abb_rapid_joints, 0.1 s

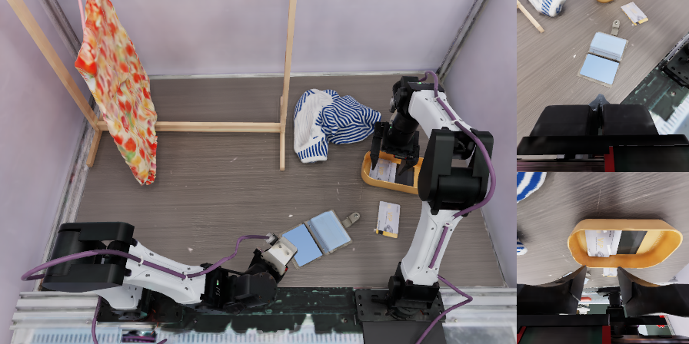R joints -4 116 90 -64 0 10, 348 -321 70, 0 1 -100, -25 -97 -1, 64. L joints -92 87 28 21 -41 -27, 89 -30 58, 63 -61 -48, -70 -72 0, 0. Camera -172 0 960, 50 2 -87, 0 -100 -3
T_ROB_R: MoveAbsJ [-4.3,115.8,90.1,-63.9,-0.1,10.2], vmax, fine, tool0;
T_ROB_R: g_MoveTo 63.6;
T_ROB_L: MoveAbsJ [-91.7,87.0,27.8,20.9,-41.0,-26.8], vmax, fine, tool0;
T_ROB_L: g_MoveTo 0.0;

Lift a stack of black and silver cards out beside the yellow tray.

T_ROB_R: MoveAbsJ [-4.2,118.6,92.8,-63.4,-0.3,10.3], vmax, fine, tool0;
T_ROB_R: g_MoveTo 63.1;
